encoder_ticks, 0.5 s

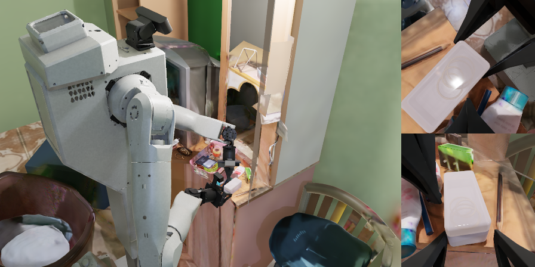R joints 24 -31 35 108 -23 2 -38, 378 -139 13, 93 1 -37, 1 -100 0, 48. L joints 37 23 -69 -85 -14 12 73, 424 -98 32, -33 -40 -86, -79 61 1, 0. Camera -426 -1042 1155, 49 67 -56, 81 -59 0
2323,1698,2442,3276,1784,2071,1620,48,2464,2310,1260,1085,1894,2179,2882,0

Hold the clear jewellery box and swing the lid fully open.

2327,1699,2440,3276,1786,2075,1625,33,2473,2297,1256,1095,1888,2194,2894,0
